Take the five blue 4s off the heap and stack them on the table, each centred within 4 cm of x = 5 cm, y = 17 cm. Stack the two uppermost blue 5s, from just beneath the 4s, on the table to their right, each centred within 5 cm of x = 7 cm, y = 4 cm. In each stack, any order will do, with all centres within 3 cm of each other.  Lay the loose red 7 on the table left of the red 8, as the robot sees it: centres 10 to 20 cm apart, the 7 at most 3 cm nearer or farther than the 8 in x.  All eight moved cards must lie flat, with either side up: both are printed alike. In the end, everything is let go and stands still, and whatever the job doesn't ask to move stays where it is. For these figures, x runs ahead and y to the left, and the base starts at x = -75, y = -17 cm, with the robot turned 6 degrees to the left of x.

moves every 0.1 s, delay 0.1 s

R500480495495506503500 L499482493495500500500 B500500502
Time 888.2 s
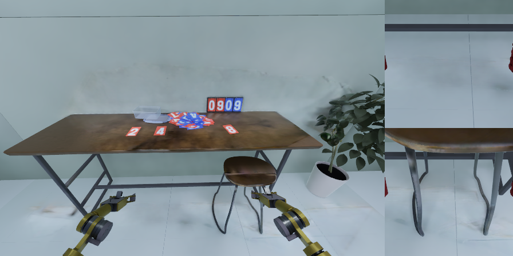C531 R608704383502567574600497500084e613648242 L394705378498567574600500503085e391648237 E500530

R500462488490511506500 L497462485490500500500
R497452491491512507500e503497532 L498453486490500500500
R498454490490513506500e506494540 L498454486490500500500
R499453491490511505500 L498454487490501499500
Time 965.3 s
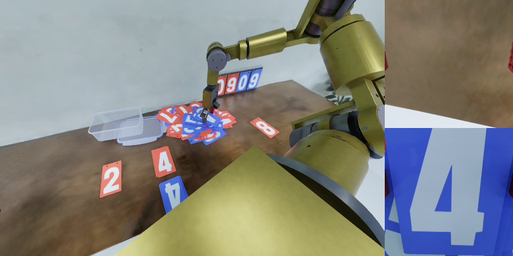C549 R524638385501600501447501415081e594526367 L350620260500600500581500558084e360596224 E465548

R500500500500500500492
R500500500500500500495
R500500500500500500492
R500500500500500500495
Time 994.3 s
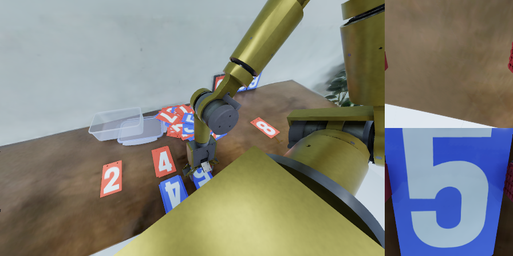C549 R510642303502599488408497460077e553494328 L350620260500600500581500558084e360596223 E465548

R500502500500500500506
R501502500500500500505
hold
R500502500
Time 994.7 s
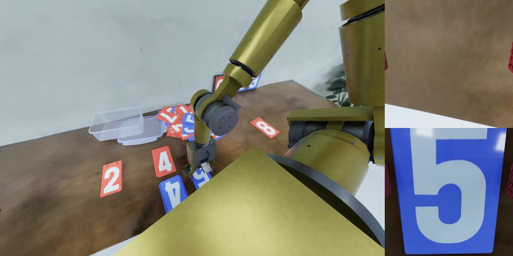C549 R511642303502599488408497460081e552494328 L350620260500600500581500558084e360596223 E465548

R499502500
R500502500
R500502500
R500502500
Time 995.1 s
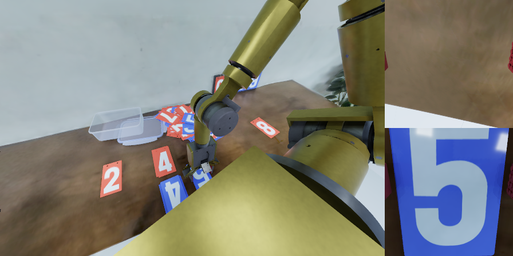C549 R511643303502599488408497460081e552494328 L350620260500600500581500558084e360596223 E465548

R500503500
R500503500
R500502500
R500502500
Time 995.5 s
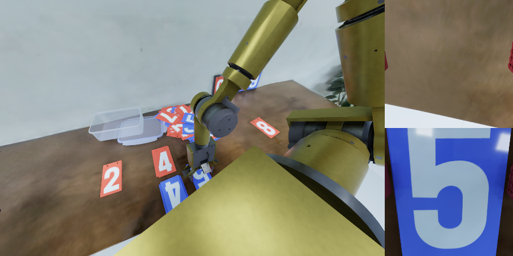C549 R511644303502599488408497460081e551494328 L350620260500600500581500558084e360596223 E465548

R500502500
R500502500
hold
R500501500
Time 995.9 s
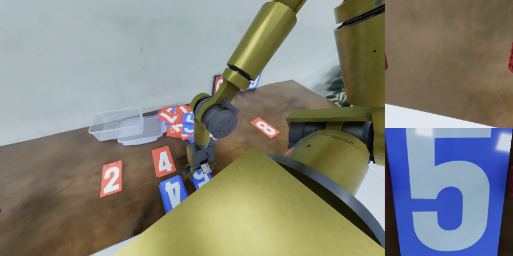C549 R510645303502599488408497460081e550495328 L350620260500600500581500558084e360596223 E465548

R500501500
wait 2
R500499500
R500498500
hold
R499494500
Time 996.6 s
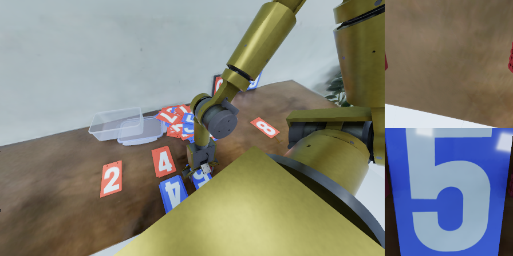C549 R510645303503599488408497461082e551495328 L350620260500600500581500558084e360596223 E465548

R500488501
R494474514501499501500
R488462526502498501500
R482462535502498501500
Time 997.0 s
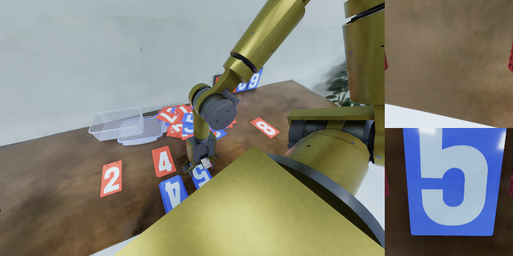C549 R510637308504599489409499458082e556493330 L350620260500600500581500558084e360596223 E465548

R480465540502497502500
R481468542502498501500
R480470543502498501500
R480470543502498501500
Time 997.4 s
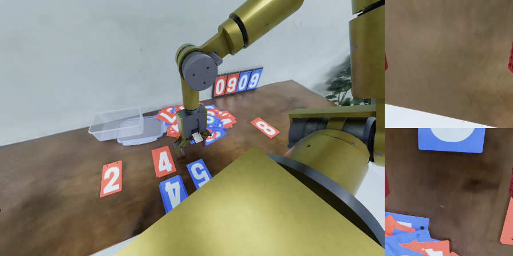C549 R501622325503600493411499454082e564494336 L350620260500600500581500558084e360596223 E465548

R480469544502498501500
R479470544502498502500
R480470543502498501500
R480470543502497501500
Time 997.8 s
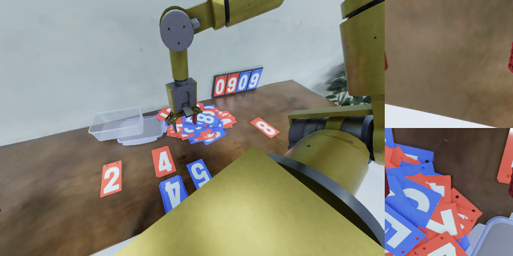C549 R493608344502600497413500451082e563497340 L350620260500600500581500558084e360596223 E465548

R480471543502497501500
R480470543502498501500
R481471543502498501500
R487484524
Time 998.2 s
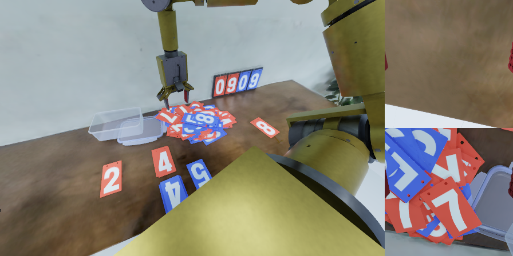C549 R484593367500600500415500447082e557502343 L350620260500600500581500558084e360596223 E465548

R496496504
hold
hold
hold
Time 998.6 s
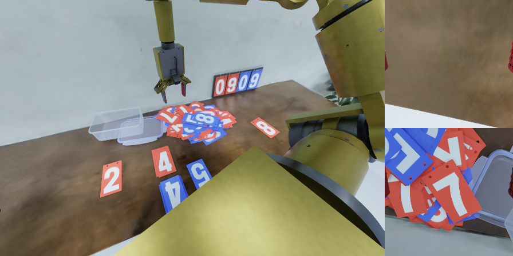C549 R483592368500600501415500447082e554504344 L350620260500600500581500558084e360596223 E465548

R497504503500498500500e498504503
R490516511501492500500e491514510
R481531519501486501500e484528518
R476545524500482500500e478541523
R476556526500480499500e474551524
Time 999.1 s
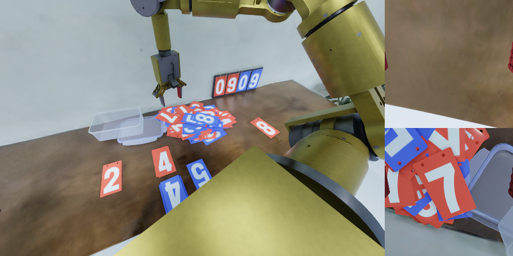C549 R477602374499600502425501434082e549512349 L350620260500600500581500558084e360596223 E465548

R479563525500480499500e477556522
R486566522499482499500e481556518
R494563517499485498500e486551513
R499551511499489498500e490541508
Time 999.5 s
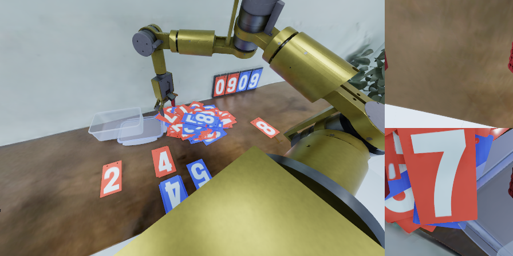C549 R469628386500600503448503415082e540534357 L350620260500600500581500558084e360596223 E465548

R501532505499494499500e494525504
R501512501e498510501
R500502500
hold
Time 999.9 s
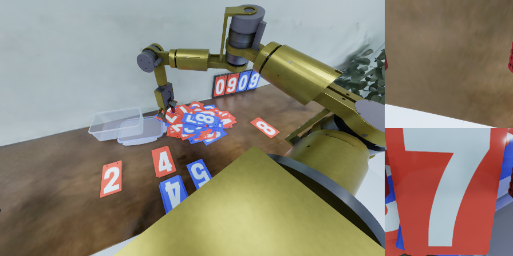C549 R468639388501600502455503411082e537544359 L350620260500600500581500558084e360596223 E465548

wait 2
R501501500
R501502501
R501502501
hold
R500501501
R500502500
R500503500
R500503501
R500503500
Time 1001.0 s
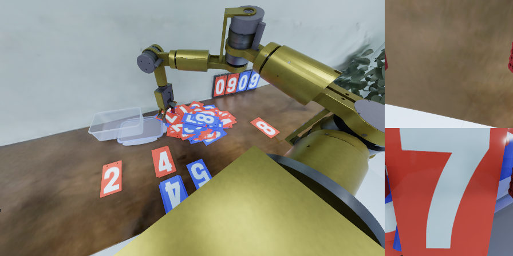C549 R468640387501600502456502410082e537545359 L350620260500600500581500558084e360596223 E465548

R500503500
hold
hold
hold
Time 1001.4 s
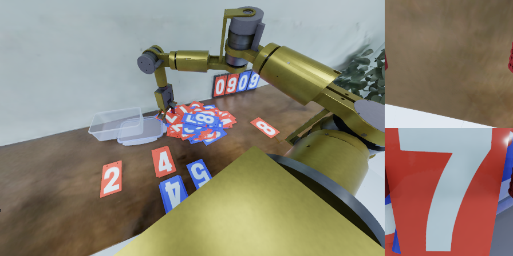C549 R468641388501600502456502410082e537545359 L350620260500600500581500558084e360596223 E465548

hold
R500499500
R501498501
R501498501
R500498501
R500498501
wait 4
R501501501
R501502501
R500502501
hold
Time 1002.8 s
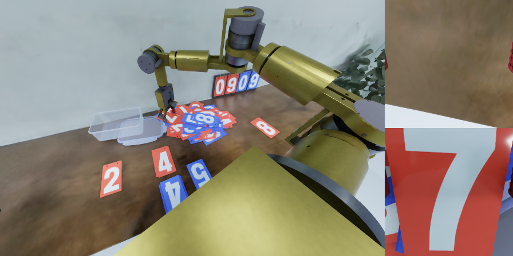C549 R469641388501600502456502410082e537545359 L350620260500600500581500558084e360596223 E465548

hold
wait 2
R500501499499500500500
R500502499
R499502499
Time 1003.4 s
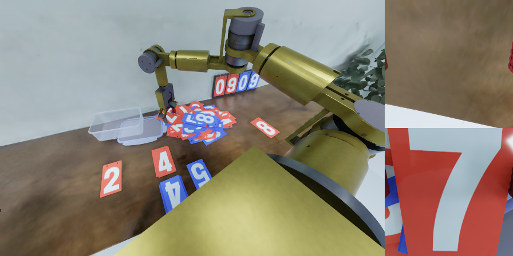C549 R469641389501600502455502411082e537545359 L350620260500600500581500558084e360596223 E465548

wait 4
R500500499
R500499499
R499498499
R499498498
R500498498
hold
hold
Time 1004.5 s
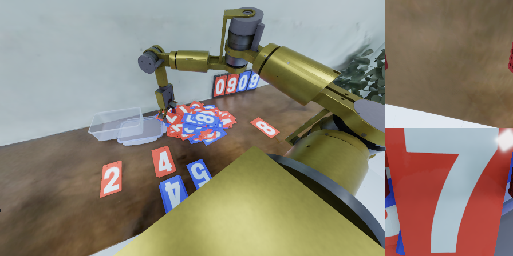C549 R469641388501600502455502411082e537546359 L350620260500600500581500558084e360596223 E465548

hold
hold
R500501500
R499502500502500499500
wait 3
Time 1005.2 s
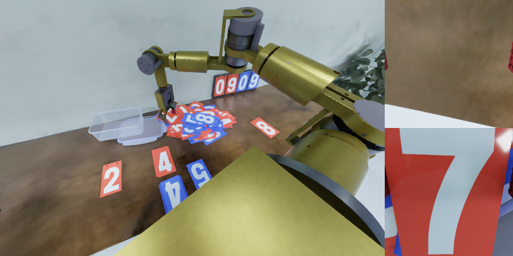C549 R469641388502600503455503411082e537545359 L350620260500600500581500558084e360596223 E465548

hold
hold
R501501500501499499500
R501501501502500499500
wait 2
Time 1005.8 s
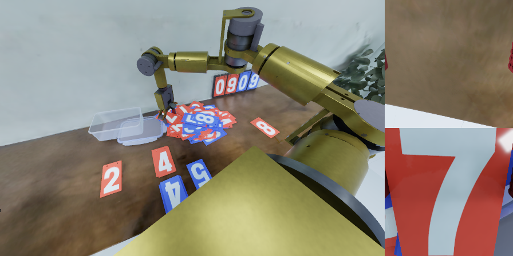C549 R469642388503600504455505411082e537545359 L350620260500600500581500558084e360596223 E465548

hold
hold
R500500500500499500495
R500500500500499500495
R500500500500500500495
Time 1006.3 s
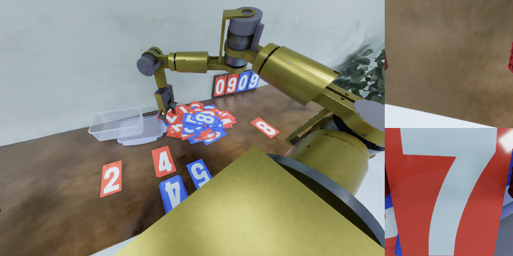C549 R469641388503600504455505411081e537545359 L350620260500600500581500558084e360596223 E465548

R500500500500500500492
R500500500500500500492
R500500500500500500492
R500500500500500500495
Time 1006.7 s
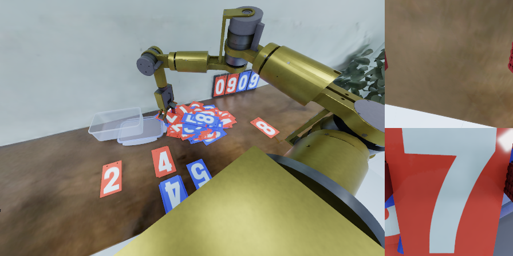C549 R469641388503600505455505411077e537545359 L350620260500600500581500558084e360596223 E465548

R500500500500500500506
R499496499
R498492497498500501500
R499477497
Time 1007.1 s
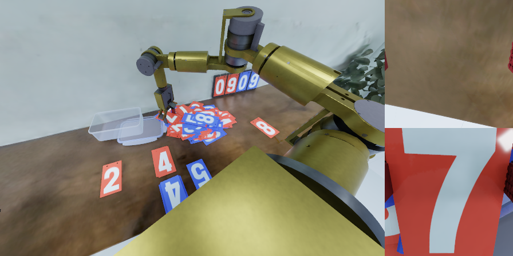C549 R469640388502600504456505411077e537544359 L350620260500600500581500558084e360596223 E465548

R499463499
R512459497500503500500
R526459494500506501500
R537461494500506501500
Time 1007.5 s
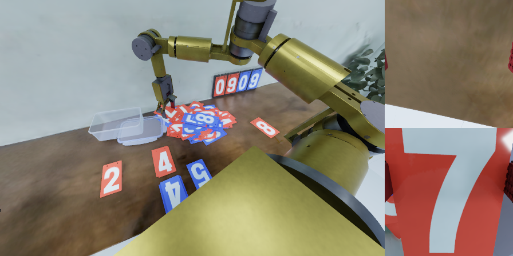C549 R471626385502600502454503412077e541537358 L350620259500600500581500558084e360596223 E465548

R544465493500506501500
R546467493500506501500
R547469492500506501500
R548468492500506501500
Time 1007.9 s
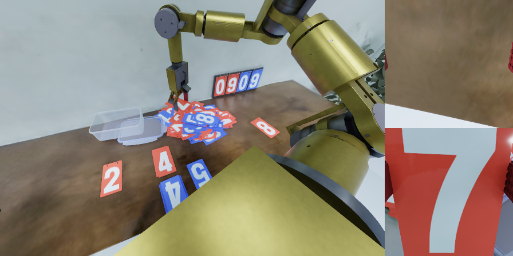C549 R493609381501600502444502417077e565524363 L350620260500600500581500558084e360596223 E465548

R547469492500506501500
R546469491500506501500
R546469491499506501500
R526482496500504501500
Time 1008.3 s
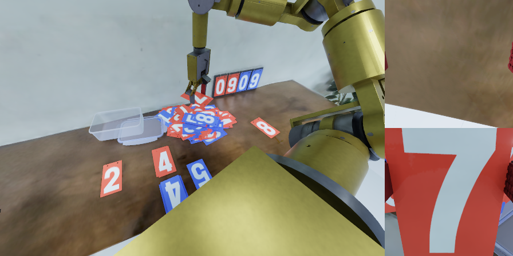C549 R514596377500600501437501422077e584517362 L350620260500600500581500558084e360596224 E465548

R505495500
R501500500
hold
hold
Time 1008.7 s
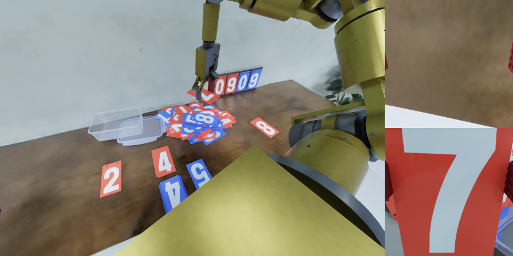C549 R516595377500600501436501424077e590516361 L350620260500600500581500558084e360596223 E465548

hold
R509503504e506500499
R533511514502502498500e525501497
R563522520504503495500e547503493
R585535515503503495500e565508488
R596548501500503495500e575517481
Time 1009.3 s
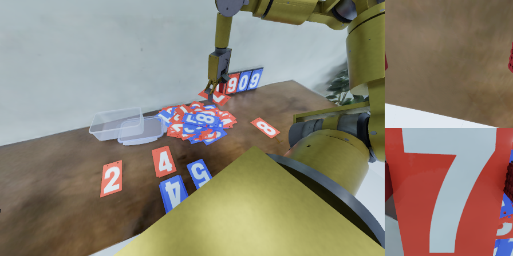C549 R535602383505600504434507425077e603517359 L350620260500600500581500558084e360596224 E465548

R594557482496502496500e575525477
R579562463493500499500e569531474
R558558451491498501500e557533474
R538547451491497502500e542530479
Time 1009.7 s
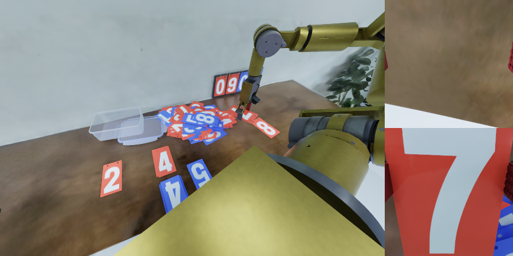C549 R572627373509600498433505425077e632527350 L350620260500600500581500558084e360596224 E465548

R519528467494498502500e524520486
R506510487e509508495
R501502498
hold
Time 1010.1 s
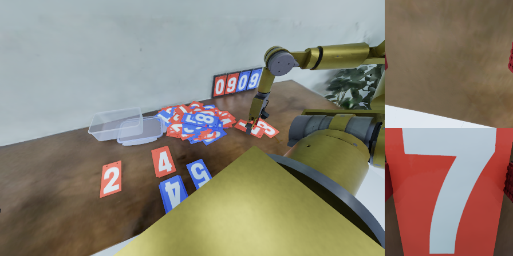C549 R580637362508599491435498424077e642534345 L350620260500600500581500558084e360596224 E465548

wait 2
R499506497
R497511495
R499507497
R500506498
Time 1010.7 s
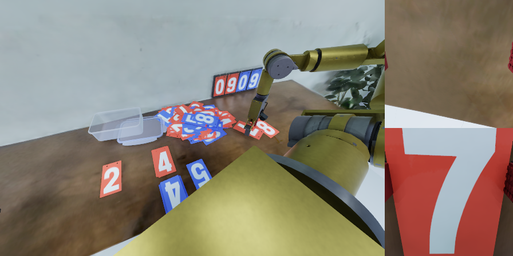C549 R578639361507599491435498424077e642534346 L350620260500600500581500558084e360596224 E465548

R499507498
R500505499
R501503500
R500502500500500500514e498494499
